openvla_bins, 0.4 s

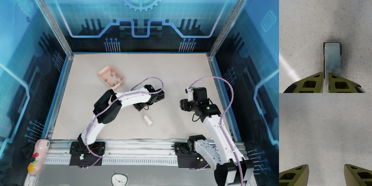R 277 59 900, -7 -8 99, 99 -10 6, 42. L -21 69 998, -39 15 91, 66 -64 40, 6. Camera 944, 0 -50 -86

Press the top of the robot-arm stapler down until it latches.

128 128 128 128 128 128 115 132 121 107 128 127 129 116
